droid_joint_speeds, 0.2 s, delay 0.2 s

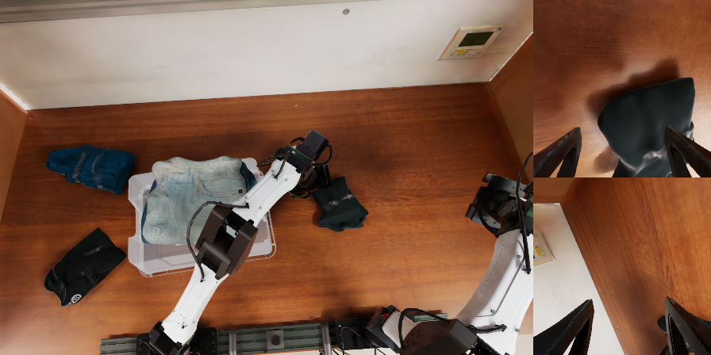R joints -46 79 75 -51 -13 73, 278 -474 255, 56 -24 -80, -73 33 -60, 59. L joints -41 144 124 -53 16 -47, 393 -143 46, 2 -39 -92, 7 -92 39, 71. Camera 59 13 955, 38 -1 -92, -6 -100 -1

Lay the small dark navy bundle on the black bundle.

[0.00, 0.00, 0.00, 0.00, 0.00, 0.00, 0.38, -0.01, 0.06, 0.00, 0.06, 0.00, -0.02, 0.25]
